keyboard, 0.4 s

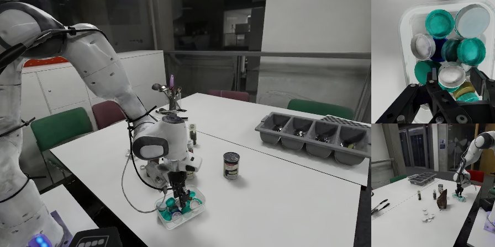R -56 585 570, -1 100 0, -48 0 88, 49. Camera 636, -2 42 91, 100 6 0

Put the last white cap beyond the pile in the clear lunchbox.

> r29 x1
